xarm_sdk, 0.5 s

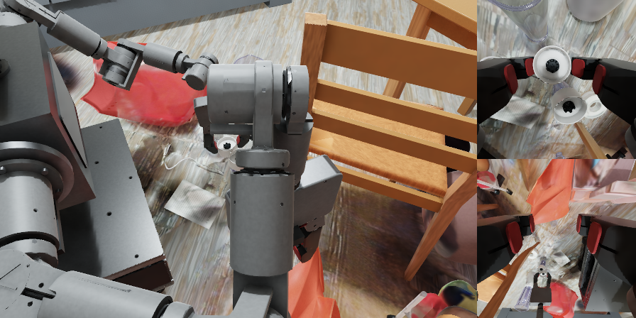R 387 -410 481, 2 0 -100, -100 2 -2, 106. L 565 266 96, 16 5 -99, 93 -33 14, 57. Camera 190 -667 1179, 27 60 -76, 91 -41 0
right.set_servo_cartesian([387.1, -410.4, 480.7, -178.9, -0.1, -91.2])
right.set_gripper_position(850)
left.set_servo_cartesian([564.9, 265.9, 95.6, 172.0, -5.6, 71.2])
left.set_gripper_position(456)

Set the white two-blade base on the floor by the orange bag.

right.set_servo_cartesian([387.0, -410.4, 480.6, -178.9, -0.1, -91.1])
left.set_servo_cartesian([551.0, 263.1, 113.7, 172.6, 0.3, 73.1])
left.set_gripper_position(368)
